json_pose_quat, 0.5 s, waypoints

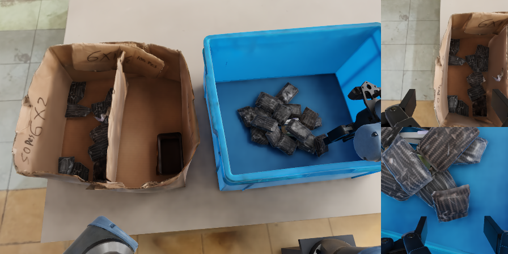R 349 -417 85, -4 24 -97, 15 -96 -24, 68. L 371 417 425, 48 2 -88, 0 -100 -2, 88. Camera 117 77 836, 38 -7 -92, -8 -100 4
{"right": {"position": [0.349, -0.417, 0.085], "rotation": [0.121, -0.990, -0.078, 0.009], "gripper": 0.068}, "left": {"position": [0.371, 0.417, 0.425], "rotation": [0.011, -0.969, 0.001, -0.246], "gripper": 0.088}}

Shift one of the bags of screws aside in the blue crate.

{"right": {"position": [0.355, -0.414, 0.086], "rotation": [0.148, -0.986, -0.077, 0.012], "gripper": 0.067}}
